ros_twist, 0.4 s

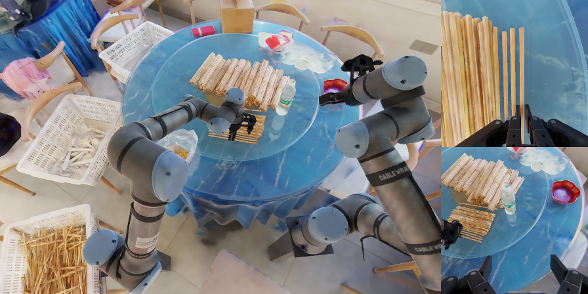R 370 -450 417, 47 2 -88, -2 -100 -3, 88. L 487 -120 51, 0 0 -100, -95 30 0, 10. Camera -139 -17 1063, 50 -3 -87, -9 -100 -2

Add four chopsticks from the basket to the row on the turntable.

right_twist: {linear: {x: 0.000, y: 0.000, z: 0.000}, angular: {x: 0.00, y: 0.00, z: 0.00}}
right_gripper: {position: 0.088}
left_twist: {linear: {x: -0.008, y: 0.032, z: 0.189}, angular: {x: 0.00, y: 0.00, z: 0.00}}
left_gripper: {position: 0.011}
